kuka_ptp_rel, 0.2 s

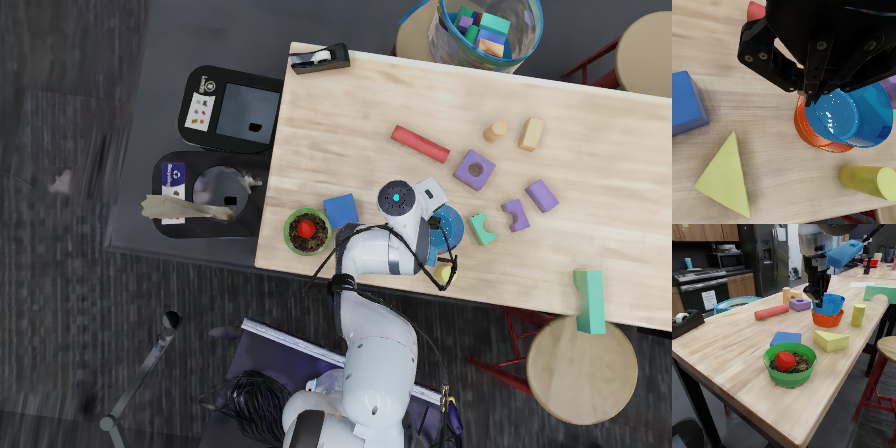R joints 0 -7 3 -140 -20 134 10, 472 -22 89, 2 -24 -97, 11 -96 24, 2. Camera 312 121 1412, 7 3 -100, 33 -94 0

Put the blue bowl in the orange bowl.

PTP_REL {A1 0.08, A2 1.05, A3 -0.19, A4 -0.28, A5 -0.56, A6 1.24, A7 0.66}
GRIP(0.1)
